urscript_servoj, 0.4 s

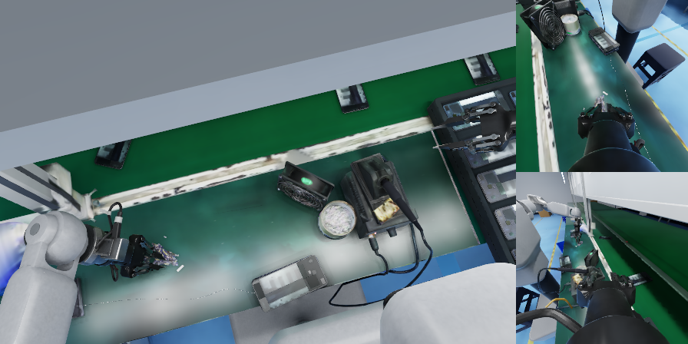R joints -29 -24 -7 104 74 -3 -71, 361 -298 242, 24 77 -59, 95 -30 0, 40. L joints 142 2 -99 -105 -24 -12 82, 292 326 11, -19 -43 -88, -91 41 -1, 13. Camera 135 136 1042, 29 -8 -95, -26 -97 0
servoj([-0.5098, -0.4129, -0.1215, 1.8179, 1.2929, -0.0478, -1.2374]) # right
rq_move(139) # right
servoj([2.4699, 0.0388, -1.7242, -1.8387, -0.4273, -0.2102, 1.4258]) # left
rq_move(216) # left

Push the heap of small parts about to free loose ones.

rq_move(138) # right
servoj([2.4735, 0.0424, -1.7211, -1.8432, -0.4191, -0.2038, 1.4190]) # left
rq_move(241) # left
